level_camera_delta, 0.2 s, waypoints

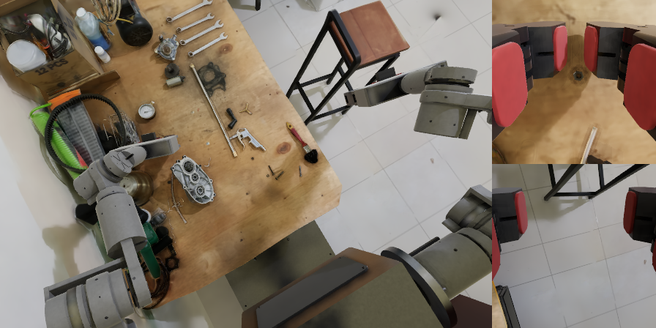R 397 829 389, 14 92 37, 94 -24 26, 106. L -307 1033 277, -5 93 37, 99 -1 16, 33. Camera 1056, 1 98 18, 100 -1 0

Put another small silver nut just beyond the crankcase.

R500500500500500500501 L500498500500500500501
